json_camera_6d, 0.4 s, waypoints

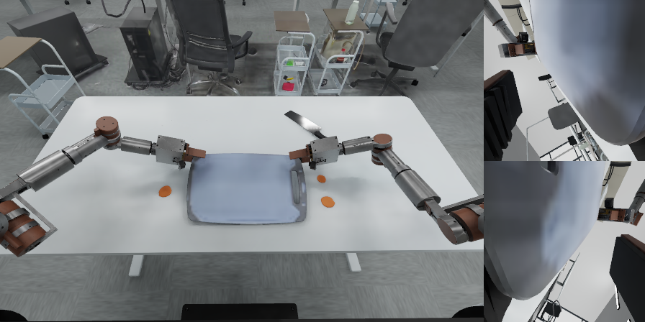R 185 -10 815, -95 19 26, -31 -30 -90, 53. L -145 -15 805, 94 17 28, -32 30 90, 52. Base. Head 0 53. Camera 721, 1 -60 -80
{"right": {"position": [0.185, -0.010, 0.815], "rotation": [0.099, 0.935, -0.341, -0.307, -0.298, -0.904], "gripper": 0.053}, "left": {"position": [-0.145, -0.015, 0.805], "rotation": [-0.064, 0.939, -0.338, -0.322, 0.301, 0.898], "gripper": 0.052}, "base": [0.000, 0.000, 0.000], "head": [0.000, 0.924]}

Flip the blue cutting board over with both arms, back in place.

{"right": {"position": [0.183, -0.009, 0.842], "rotation": [0.024, 0.885, -0.465, -0.463, -0.402, -0.789], "gripper": 0.072}, "left": {"position": [-0.148, -0.008, 0.834], "rotation": [0.001, 0.882, -0.471, -0.485, 0.413, 0.771], "gripper": 0.072}, "base": [0.000, 0.000, 0.000], "head": [0.000, 0.921]}
